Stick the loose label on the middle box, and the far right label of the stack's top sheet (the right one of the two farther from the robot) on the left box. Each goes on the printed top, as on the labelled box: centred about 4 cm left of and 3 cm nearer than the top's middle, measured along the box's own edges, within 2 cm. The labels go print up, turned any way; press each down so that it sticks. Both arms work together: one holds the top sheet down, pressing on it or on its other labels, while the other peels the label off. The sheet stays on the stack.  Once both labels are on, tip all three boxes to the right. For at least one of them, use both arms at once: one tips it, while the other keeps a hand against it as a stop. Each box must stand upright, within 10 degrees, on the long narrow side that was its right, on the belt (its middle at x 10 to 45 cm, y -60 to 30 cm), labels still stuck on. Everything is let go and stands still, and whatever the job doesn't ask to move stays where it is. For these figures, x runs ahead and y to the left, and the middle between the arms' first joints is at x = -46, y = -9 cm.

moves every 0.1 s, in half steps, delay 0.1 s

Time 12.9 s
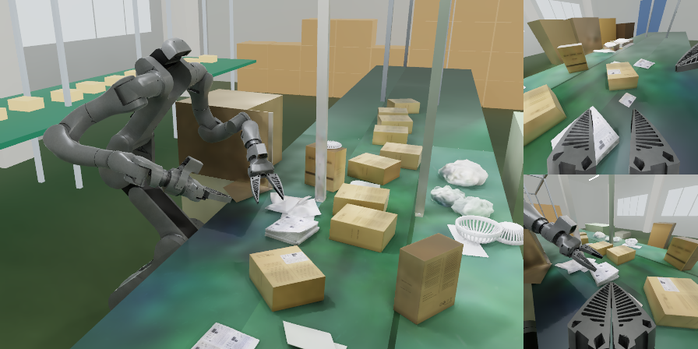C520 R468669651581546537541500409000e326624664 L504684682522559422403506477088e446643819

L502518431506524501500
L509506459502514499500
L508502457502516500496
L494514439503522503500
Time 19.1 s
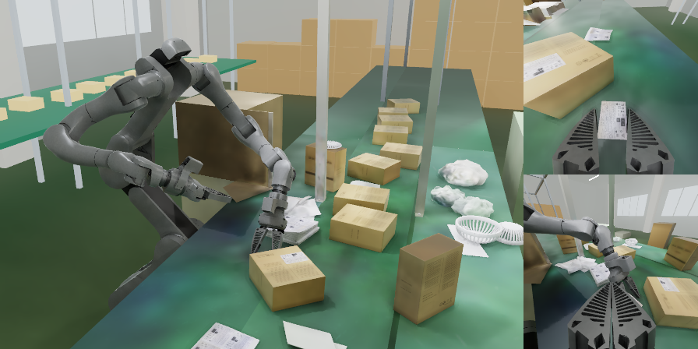C520 R468669651581546537541500409000e326624664 L497721634476577440408501539070e488626760

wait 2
L500502500500500500494
L500504500500500500494
L502504500500500500490
L501502502500500500494
hold
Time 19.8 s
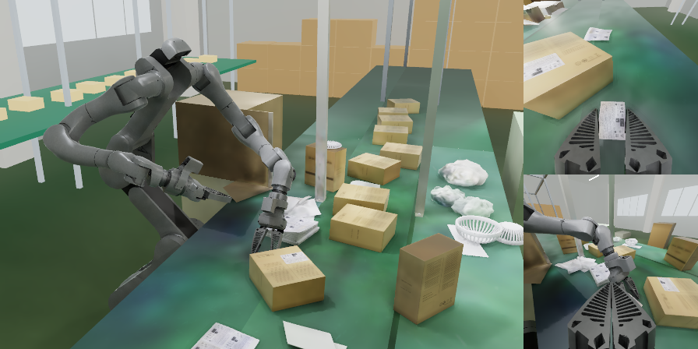C520 R468669651581546537541500409000e326624664 L497720635475577441408501539059e488626760

L501500502
hold
hold
hold
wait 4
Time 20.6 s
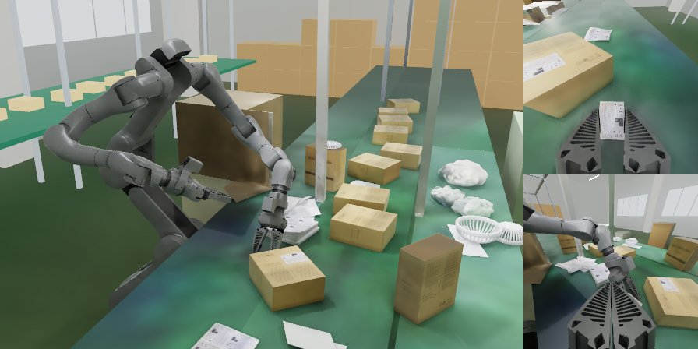C520 R468669651581546537541500409000e326624664 L497720635475577441408501539057e488626760

L500502502
L500502502500500500495
L500502500500500500495
L500502500500500500495
L500502500500500500495
L500502500500500500495
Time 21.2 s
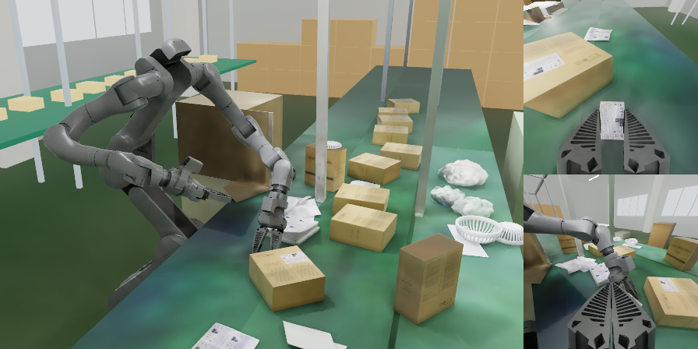C520 R468669651581546537541500409000e326624664 L497720635475577441408501539054e488627761

L500502500500500500495
L502502500500500500508
hold
hold
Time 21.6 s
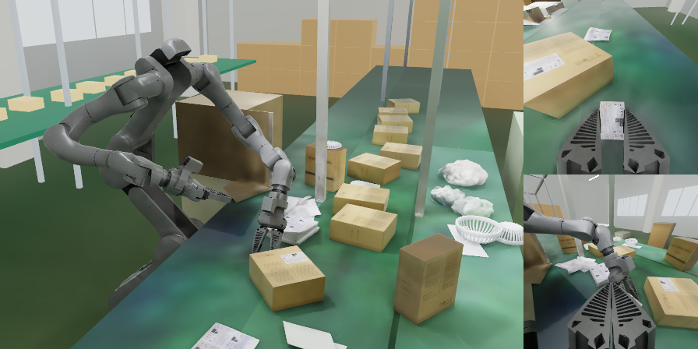C520 R468669651581546537541500409000e326624664 L497720635475576441408501540053e488626761

hold
L501488502
L503474503
L509450506500498500500
L514434511498494501500
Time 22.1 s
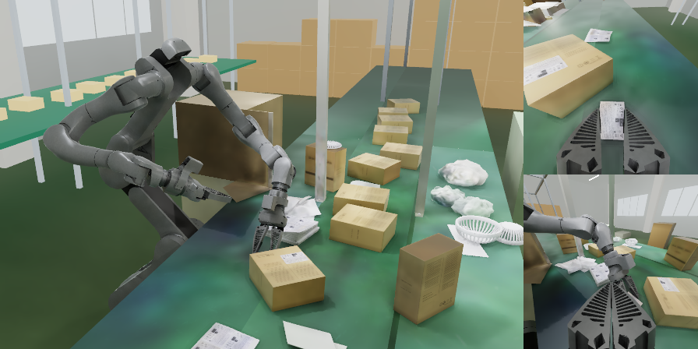C520 R468669651581546537541500409000e326624664 L497717635475577441408501539054e489626762

L514436511
L517444516498490501500
L525440518495484503500
L530438521493480503500
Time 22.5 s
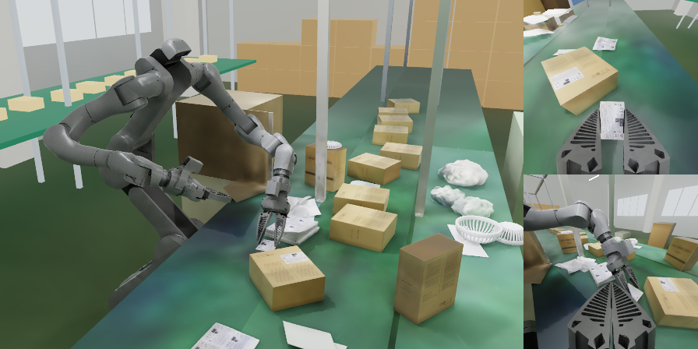C520 R468669650581546537541500409000e326624664 L502704638479575438406501533054e490627769

L517462516495486503500
L520468519497486503500
L533460524495480503500
L545452529495476503500
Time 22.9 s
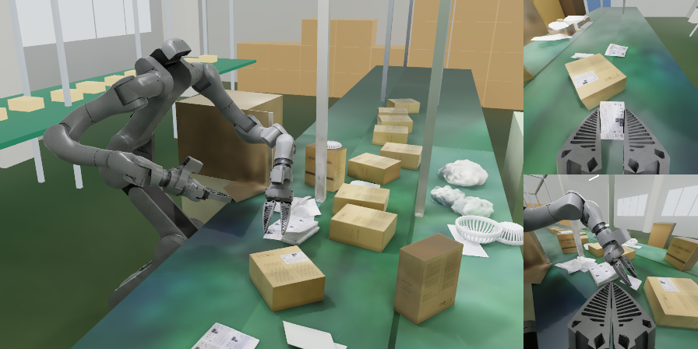C520 R468669650581546537541500409000e326624664 L509695642487573433402501521054e489629776

L522472521497486503500
L528484523498486501500
L544484531498482501500
L555484537500478502500
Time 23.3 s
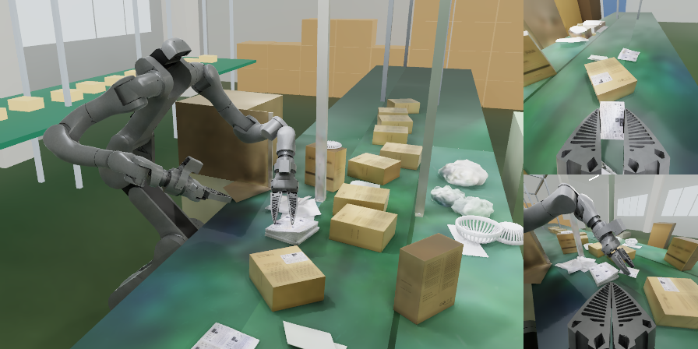C520 R468669650581546537541500409000e326624664 L517689647496571430400501507054e487631781

L533490524500486502500
L534498522500488502500
L549500530500484502500
L559500536500480502500
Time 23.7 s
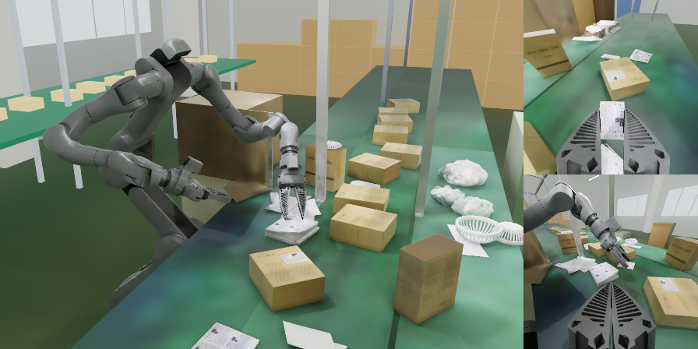C520 R468669650581546537541500409000e326624664 L527687653504571430400501495054e486632784

L535502525500488502500
R505504505 L535502525500488502500
R510506510 L551502530500484502500
R514508511500498500500 L561504537501480502500
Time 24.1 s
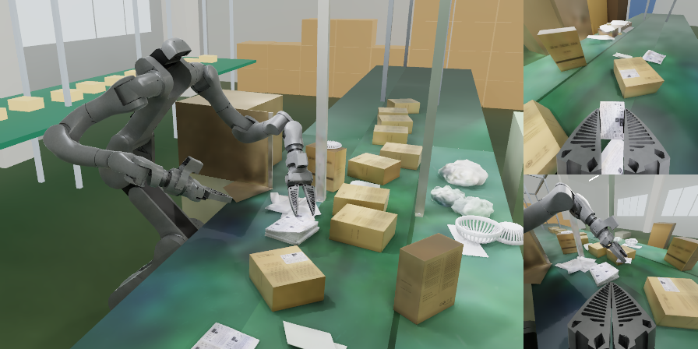C520 R469669651581546537541500409000e327625664 L537687659511571431401501484054e485633786

R508508508 L537504525501488502500
R517516514500496502500 L538502523500488500500
R529524525 L552502531500482500500
R538526529500496502500 L561504537502480500500
